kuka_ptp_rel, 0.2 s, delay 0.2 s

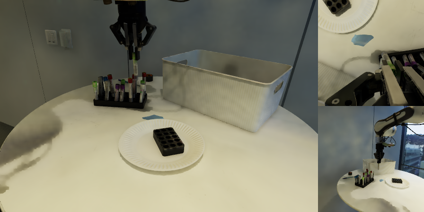R joints 5 -12 -8 -117 -4 107 -10, 501 -46 202, 2 -2 -100, -12 99 -2, 15. Camera -57 -355 346, 83 34 -44, 39 -92 3

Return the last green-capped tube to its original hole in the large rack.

PTP_REL {A1 0.70, A2 2.51, A3 0.81, A4 2.91, A5 0.34, A6 -0.39, A7 1.34}
GRIP(0.0)
